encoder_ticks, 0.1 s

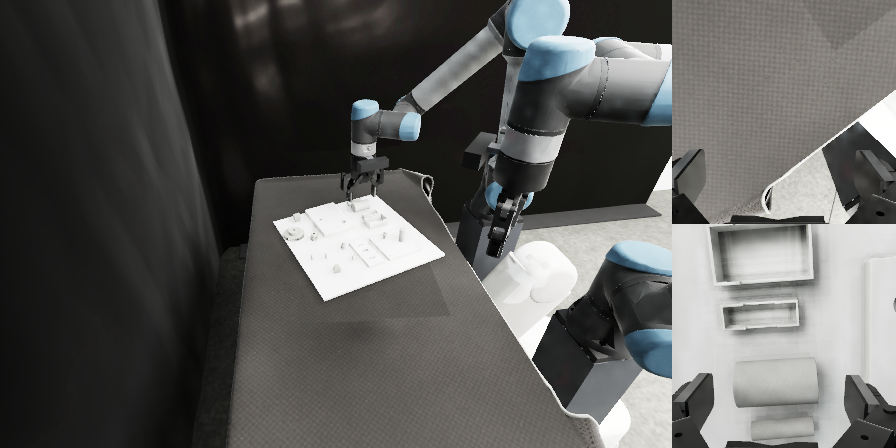R joints -207 -84 129 -135 -90 -130, 435 -318 67, 0 0 -100, 97 24 0, 76. L joints -204 -118 116 -88 -90 17, 325 253 311, 0 0 -100, -66 -75 0, 85. Camera 672 709 696, -12 -81 -57, -99 15 -1
-302,1094,3519,509,1022,565,76,-276,711,3368,1042,1027,2242,85

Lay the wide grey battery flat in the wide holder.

-314,1103,3516,502,1022,524,76,-276,711,3368,1042,1027,2242,85
